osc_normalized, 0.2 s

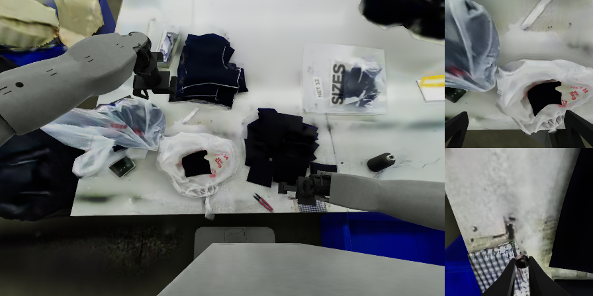R 302 -240 51, 3 1 -100, 99 -12 3, 12. L 595 283 313, 1 -1 -100, -1 -100 1, 90. Base. Head 0 69. Camera 159 62 955, 36 1 -93, 0 -100 -1

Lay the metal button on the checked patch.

[-0.088, -0.204, -0.019, -0.017, 0.033, 0.033, 0.80, 0.000, 0.000, 0.000, 0.000, 0.000, 0.000, -0.99, 0.000, 0.000, 0.000, 0.000, 0.000]
